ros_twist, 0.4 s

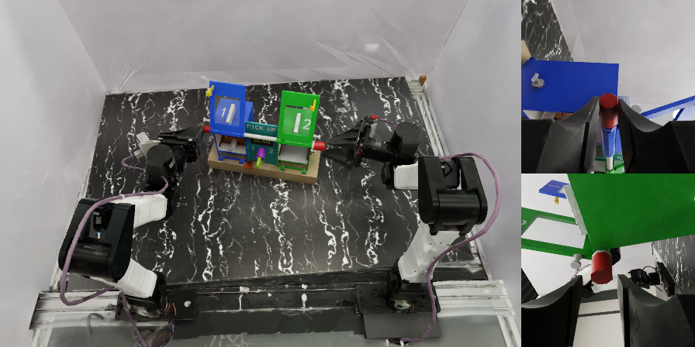R 353 -152 195, 37 93 -3, -21 5 -98, 38. L 423 197 197, 99 -13 -10, 10 -3 99, 18. Camera -184 18 967, 51 1 -86, -2 -100 -3

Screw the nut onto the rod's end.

right_twist: {linear: {x: -0.007, y: -0.005, z: 0.001}, angular: {x: -0.05, y: 0.01, z: -0.27}}
right_gripper: {position: 0.038}
left_twist: {linear: {x: 0.000, y: 0.000, z: 0.000}, angular: {x: 0.00, y: 0.00, z: 0.00}}
left_gripper: {position: 0.004}
